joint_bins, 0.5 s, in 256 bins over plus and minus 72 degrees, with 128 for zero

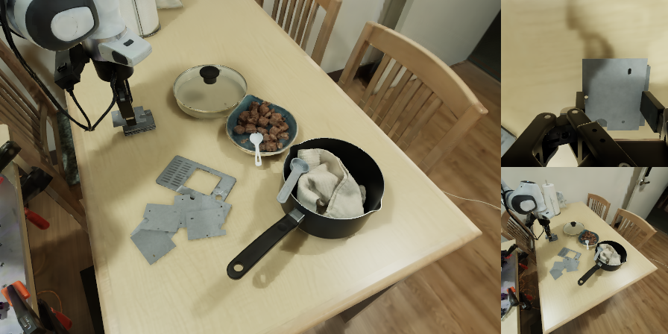R joints 36 20 -1 -149 3 168 35, 349 237 57, -3 -1 -100, 5 100 -1, 58. Camera 372 -392 586, 27 55 -79, 92 -40 4

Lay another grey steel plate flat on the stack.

129 131 128 129 128 131 129 131
